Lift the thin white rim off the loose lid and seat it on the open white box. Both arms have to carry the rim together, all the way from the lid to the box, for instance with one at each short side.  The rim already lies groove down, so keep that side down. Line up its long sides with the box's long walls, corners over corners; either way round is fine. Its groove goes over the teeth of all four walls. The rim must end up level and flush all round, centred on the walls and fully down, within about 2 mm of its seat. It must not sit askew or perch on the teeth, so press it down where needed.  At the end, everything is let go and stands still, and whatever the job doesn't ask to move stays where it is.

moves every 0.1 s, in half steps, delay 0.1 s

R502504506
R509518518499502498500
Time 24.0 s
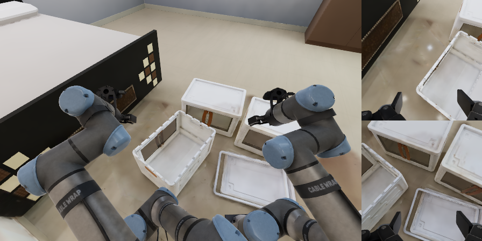C550 R592643360501590544600498502088 L435637358500587550600500500087

R524540540496504498500
R543570563495506497500
R569604583492510496500
R599638598491512495500
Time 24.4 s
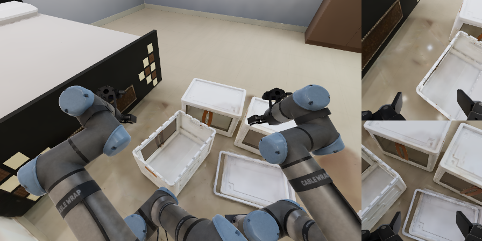C550 R594647364502590543600497500088 L435637358500587550600500500087

R632674602488514494500
R667708594487516493500
R640670567489512496500
R665694547489514496500
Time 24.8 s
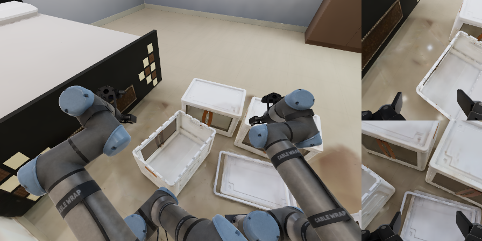C550 R608666376507592539600495495088 L435637358500587550600500500087

R689716518488516497500
R654676507490512497500
R681706481489514499500
R635654477493510501500
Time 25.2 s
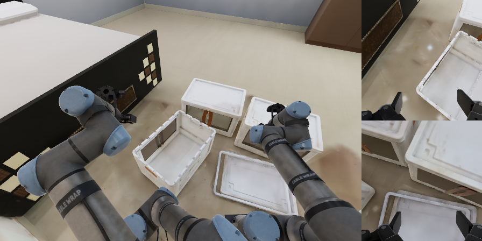C550 R628689380510593534599493489088 L435637358500587550600500500087

R660686447491512502500
R678716412490516503500
R646678420491512502500
R657702385491514502500
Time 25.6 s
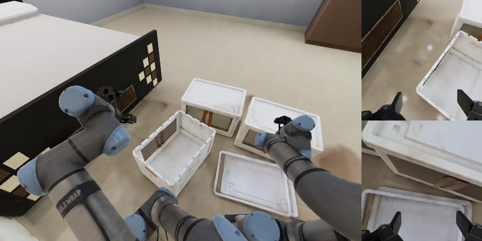C550 R647711375512595530599493484088 L435637358500587550600500500087

R613648407494510502500
R618668375492512503500
R617682345492514503500
R592648368495512504500
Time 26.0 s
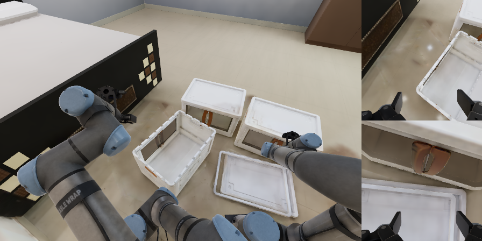C550 R661729365512596527598493480088 L435637358500587550600500500087

R586656345495512504500
R573652335495512504500
R560648325497512505500
R548636329497512505500
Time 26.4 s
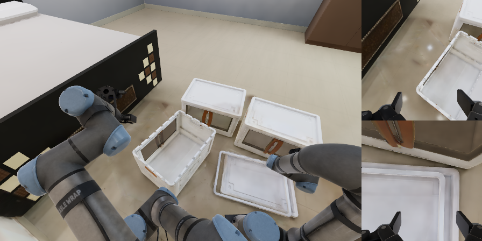C550 R674751345512596524597494475088 L435637358500587550600500500087

R531614350498510504500
R519584385498508504500
R510554426
R503532456
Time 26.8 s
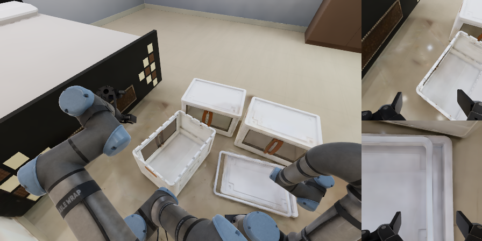C550 R679764328511597522596496471088 L435637358500587550600500500087

R503516478
R501508489
R501504494
hold
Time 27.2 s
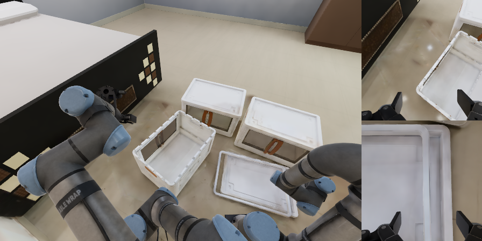C550 R680768323511597522595496470088 L435637358500587550600500500087

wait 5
L501500504499498498500
L503498510498496497500
L507498518495494494500
L508494527494492489500
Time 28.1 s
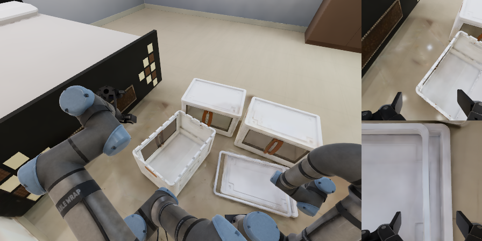C550 R680768322511597522595496470088 L436637359501587549600499500087

L512494537492488486500
L515494544490486485500
L520496553486482483500
L526500564485480481500
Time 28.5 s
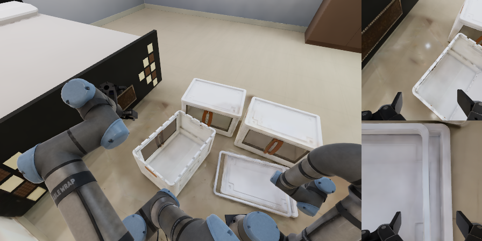C550 R680768322511597522595496470088 L437636362503588547600494505087

L533502573482478481500
L541506583481476479500
L549510594479474481500
L560516603478470482500
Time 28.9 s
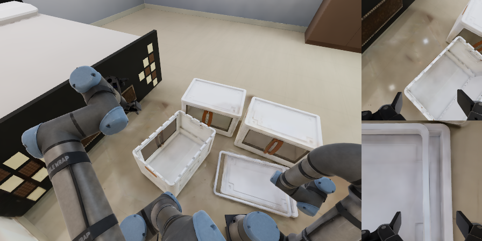C550 R679768322511597522595496470088 L440637371506591541598487514087

L571522612476468483500
L586530618475466484500
L601538624474464487500
L617548627473464488500
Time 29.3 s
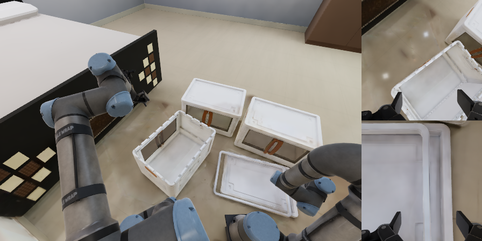C550 R679768322511597521595496470088 L448639383509594533594481528087

L635558630474462493500
L652568629473460496500
L671580627473460498500
L689590621476458502500
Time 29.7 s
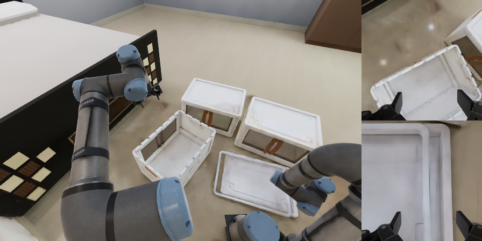C550 R679768322511597522595496470088 L463646399508597523588482545087

L705600613478458505500
L663580582484468505500
L674588574485468507500
L688596565488468507500
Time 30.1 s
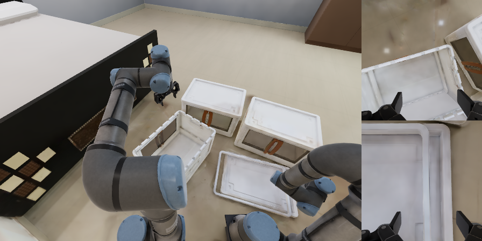C550 R679768322511597522595496470088 L485656412504599514579488560087

L715612558487464510500
L676592544492472509500
L691602534493470511500
L705612523494470512500
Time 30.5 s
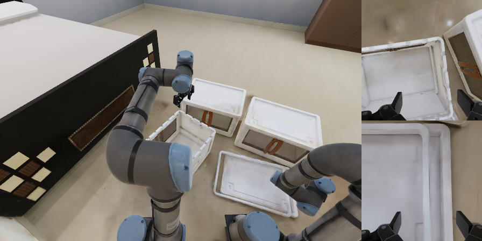C550 R679768322511597522595496470088 L508668419499600510571494570087

L729628512497466515500
L686604505499474511500
L696612492500472513500
L703620479503472513500
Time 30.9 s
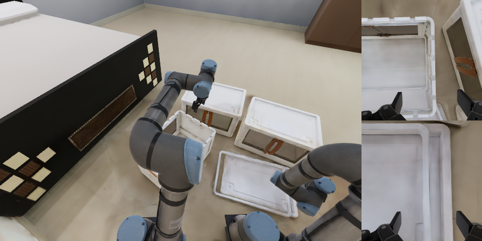C550 R679768322511597522595496470088 L532681421493599507562499579087

L719632463504470515500
L676608467504476512500
L680614456506476513500
L680616443507476512500
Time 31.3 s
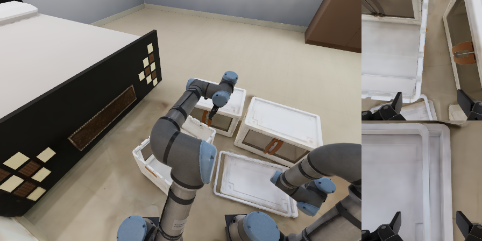C550 R679768322511597522595496470088 L553694419487599507553501585087

L688626432510476513500
L693632418510476513500
L685632411512476511500
L673628408513478510500
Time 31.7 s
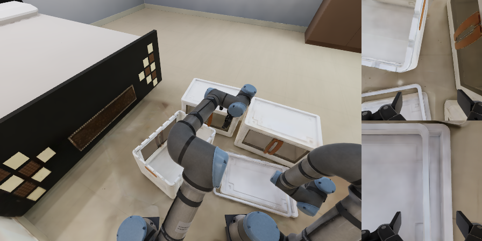C550 R679768322511597522595496470088 L574707412481598508545501590087

L655618409513480510500
L638608413512482508500
L617594419511486507500
L595580430509488505500
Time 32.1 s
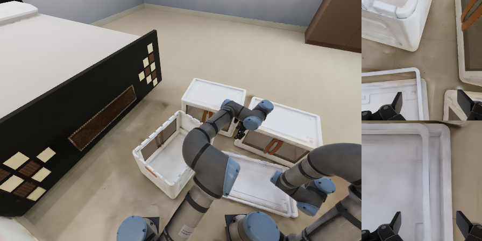C550 R679768322511597522595496470088 L597724400476596512536498593087

L575564443508490504500
L552546459505494503500
L533530474504496502500
L519518485
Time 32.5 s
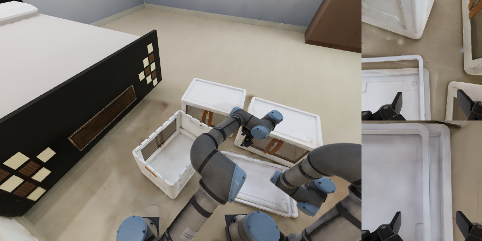C550 R679768322511597522595496470088 L606732393473595514532495595087

L509510493
L505504496
L504502499
hold
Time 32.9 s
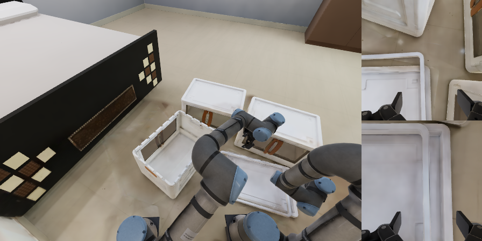C550 R679768322511597522595496470088 L608733391473595514531495595087

hold
hold
hold
hold
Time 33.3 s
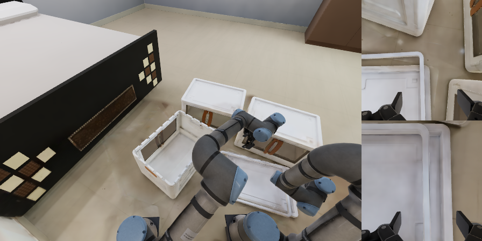C550 R679768322511597522595496470088 L608733391473595514531494595087

L501544502
L504640505
L502734503
L501716502
L495710497
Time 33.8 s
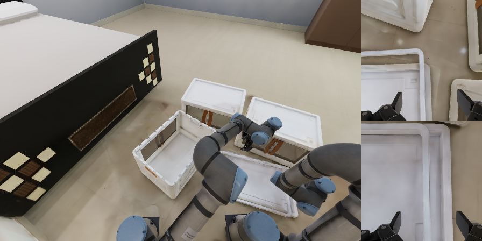C550 R679768322511597522595496470088 L609746392473595515531494595087

L493644495
L493594495
L495552497
L496526498
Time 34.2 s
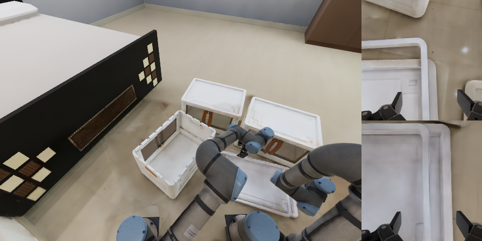C550 R680768322511597522595496470088 L608766391473595515531494595087

L499514498
L499508498
L500504500
hold
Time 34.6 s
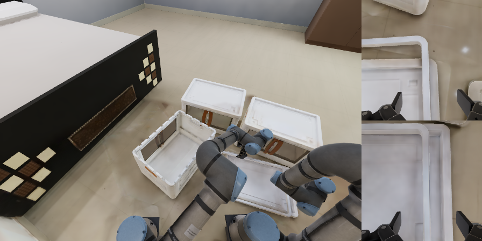C550 R680768322511597522595496470088 L608768391473595514531494595087

hold
hold
hold
hold
R500512500500500500460 L500510500500500500460
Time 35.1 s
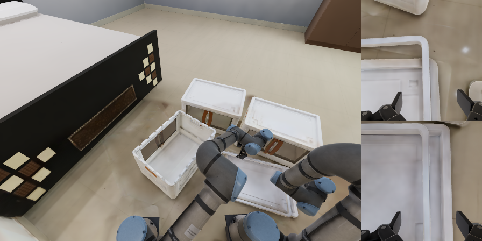C550 R680768322511597522595496470088 L608769391473595514531495595087

R500522500499500498460 L500522500500500500460
R501534502499500498460 L498534501500500500460
R500532500 L498530501
R500536503500498500467 L498534501500500500465
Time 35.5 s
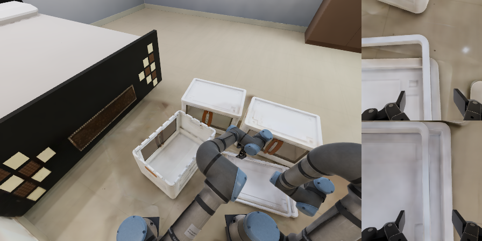C550 R680770322511597521595496470071 L608771391473595514531495595071

R498538501498500501480 L500538500500500500479
R500540500498500501494 L500542500500500500493
R500534500 L500536500
R500534500500500500490 L500534500500500500490
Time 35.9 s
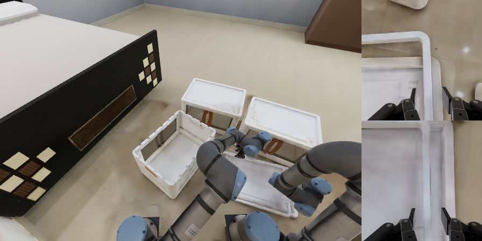C550 R680774323511597521595496470045 L608775391473595514531495595044

R500534500500500500491 L500532500500500500491
R498526501500500500491 L501526502500500500491
R498522501500500500491 L501522502500500500491
R498518501 L501518502
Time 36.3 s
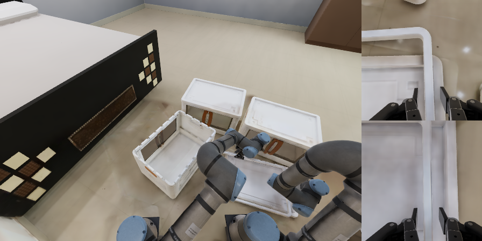C550 R680778323511597521595496470037 L608779391473595514531495595037

R498516501 L500514500
R500514500 L500512500
R500510500 L500508500
R499506498 L500506500
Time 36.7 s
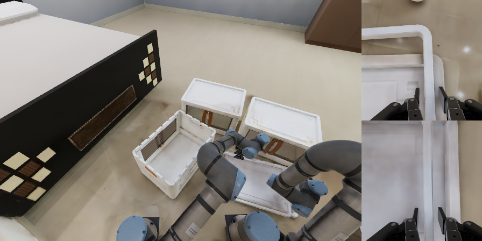C550 R680779323511597521595496470035 L608781391473595514531495595034

R499504498500500500465 L500504500500500500465
R499502498500500500465 L500502500500500500465
R499502498500500500465 L500500500500500500465
hold
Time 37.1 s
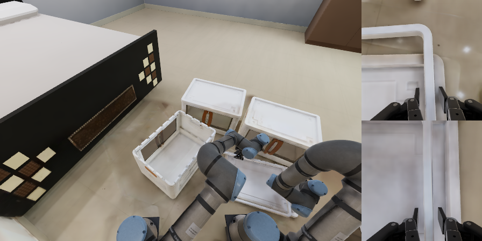C550 R680780323511597521595496470035 L608781391473595514531495595034

R499502498498500501475 L501500502502500499474
R499500498498500501483 L500500500502500499483
R500500500498500501484 L500500500500500500484
R500500500500500500484 L500500500500500500484
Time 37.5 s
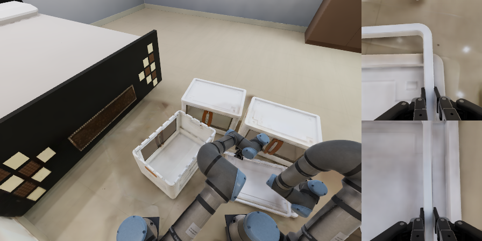C550 R680780323511597521595496470016 L608781391473595514531495595016

hold
hold
hold
hold
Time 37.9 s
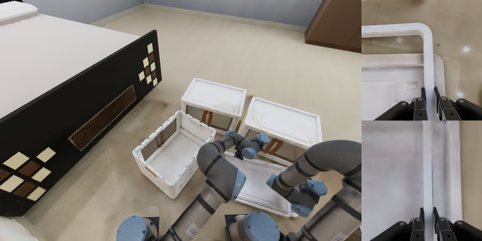C550 R680780322511597521595496470016 L608781391473595514531495595016

R501490502 L500490500
R500484500 L500482500
R500472500 L500470500
R499464498 L501460502
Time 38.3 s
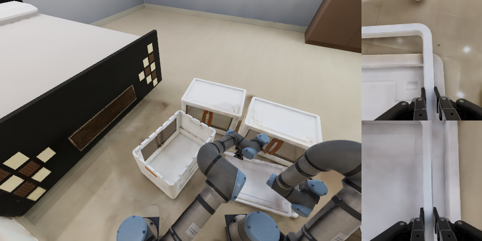C550 R680779323511597521595496470016 L608781391473595514531495595016

R499458498 L500454500
R499456498 L500452500
R499466498 L500462500
R499476498 L500472500
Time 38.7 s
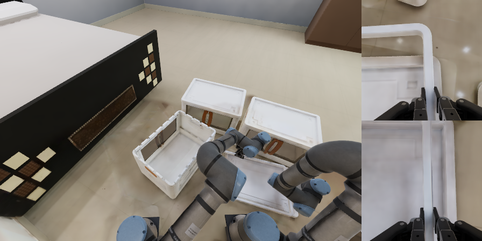C550 R680775323511597521595496470016 L608777391473595514531495595016

R499488498 L500482500
R499494498 L500490500
L501494502
hold
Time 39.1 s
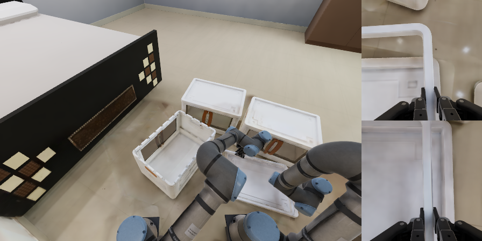C550 R680772323511597521595495470016 L608773391473595514531495595016

hold
hold
hold
hold
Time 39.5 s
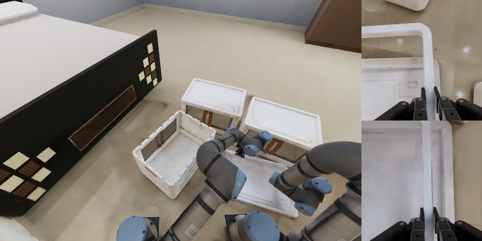C550 R680772323511597521595496470016 L608773391473595514531495595016

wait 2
L499504498
L499504498
L498504497
R498490501498498501490 L495492497
R498478501 L493480495498498501490
R498466501 L491468492
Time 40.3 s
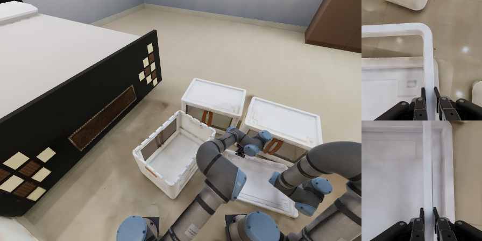C550 R680772323511597521595496470016 L608773391473595515531494595016

R498460501498498501490 L492456493497496502490
R497458502498496501490 L488452492
R497458502497494502490 L486450488497494502490
R495458504498494504490 L483450488498494504490
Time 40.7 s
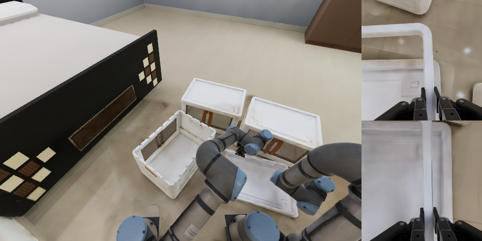C550 R679768322510597520596496471016 L607769390472595513530496595016

R495458504498492504490 L482450487500492503490
R495456504498492504490 L480450488500492503490
R495456504500492503490 L480450485498492501490
R495456504498494501490 L480450485498494501490
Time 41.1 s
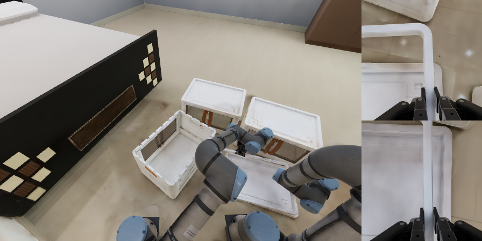C550 R679763323508598519596497474016 L605764389470595512528497596016

R495458504498494501490 L480450485497494502490
R495458504498494501490 L480450485498494501490
R495458507498494501490 L478450485498492501490
R495458507498492501490 L478450485498492501490
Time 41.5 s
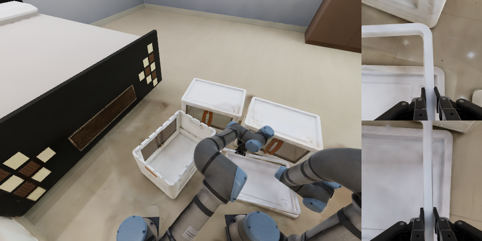C550 R678758323507598519597498476017 L603759387469595510525498597016

R495458507498492501490 L478450485498492501490
R495458507498492501490 L478450485498492501490
R493456508498492501490 L478450485498492501490
R493456508498492501490 L478450485498492501490
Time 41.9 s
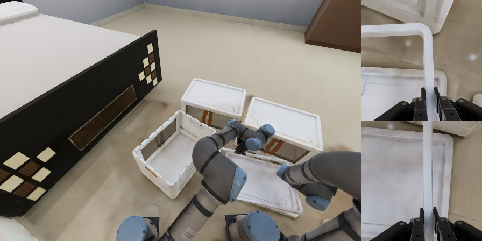C550 R678753323505598518598499479016 L600754385468594508522499598016

R493458508500492500490 L478452485500492500490
R493458508500492500490 L476452483500492500490
R493458508500492500490 L476454483500492500490
R492458509500492500490 L475452484500492500490
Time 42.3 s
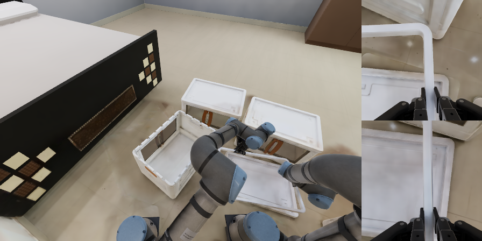C550 R677749324504598518598499482016 L597749383467594507519499598016

R492458509500492500490 L475452484500492500490
R492458509500492500490 L475452484500492500490
R492456509500492500490 L475452484500492500490
R493456511500492500490 L475452484500492500490
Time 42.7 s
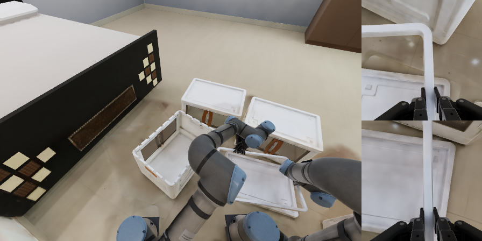C550 R676744324504598518599499485016 L594744381467594506516499599016

R493458511500492500490 L475454484500492500490
R492458512500492500490 L475454484500492500490
R492458512502490499490 L475454484500490500490
R490458513502490499490 L473454483500490500490
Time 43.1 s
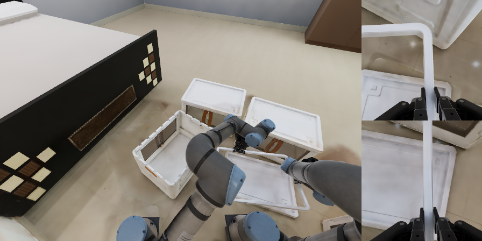C550 R675739325503598518599499488016 L592739379467594505513499599016

R490458513502490499490 L472454484500490500490
R487458513500490500490 L472454484502490499490
R487458513500492500490 L472454484502490499490
R487458513500492500490 L472454484502492499490
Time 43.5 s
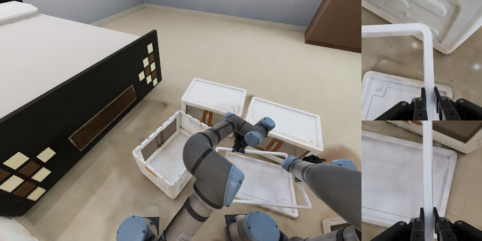C550 R674734326503598518600499492016 L588735377466594503509499600016

R487460513500492500490 L473456486500492500490
R487460516500490500490 L472456484499492498490
R485460517500490500490 L470456485499490498490
R487460518500490500490 L470456485499490498490
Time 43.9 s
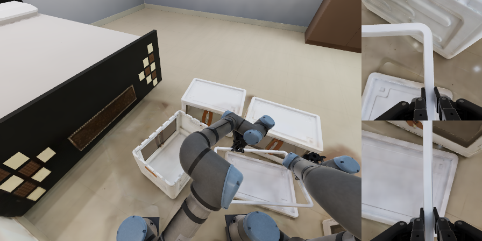C550 R672730328502598518600499496016 L585730376466594503505499600016

R485460520500490500490 L469456487500490500490
R485460520500490500490 L469458487500490500490
R484460518500490500490 L468458485500490500490
R482460519501490502490 L468458485500490500490
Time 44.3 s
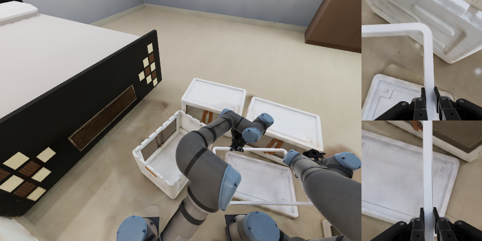C550 R670725329501598518600499500016 L582725374466594501501500600016

R482462519503490500490 L468458485500490500490
R482462522503490500490 L466460486500490500490
R480464523502490499490 L464460487502490499490
R479464525500490500490 L463462489502490499490
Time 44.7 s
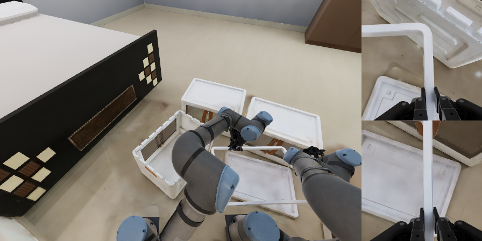C550 R668721331500598518600499504016 L578721372466594500497499600016

R477466526500490500490 L463462489500490500490
R476466527500490500490 L463462489500488500490
R476466527500488500490 L463462489500488500490
R476466527500488500490 L461464490500488500490
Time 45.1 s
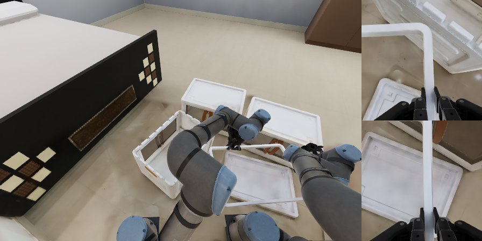C550 R666717334499598518600499508016 L574717371466594498493499600016

R476466527500488500490 L461464490500490500490
R473468527500490500490 L460466491500490500490
R470472529500490500490 L459468494500490500490
R468472531502490499490 L457470494500490500490
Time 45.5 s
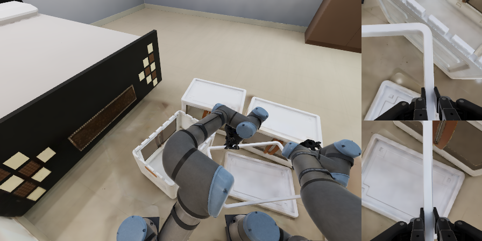C550 R663713337498598518599499513016 L569714370466594497489499599016

R467474532502490499490 L458472495500490500490
R467474532502490499490 L457472494500490497490
R467476532500490500490 L455474495500490497490
R467476532500490500490 L455474495500490497490
